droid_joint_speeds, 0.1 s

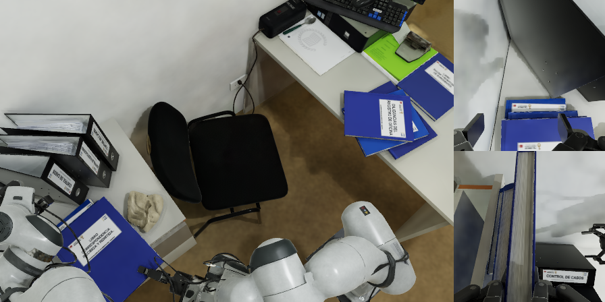R joints 77 51 -8 -117 -141 105 86, 393 278 40, 83 56 -2, 0 2 100, 29. L joints -5 15 16 -112 -11 150 12, 698 432 253, 41 4 -91, 10 -100 -1, 89. Camera 137 105 1358, 31 -23 -92, -60 -80 0

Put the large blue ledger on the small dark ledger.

[0.04, -0.41, 0.00, -0.31, 0.02, 0.13, -0.08, 1.00, 0.00, 0.00, 0.00, 0.00, 0.00, 0.00, 0.00, 0.00]
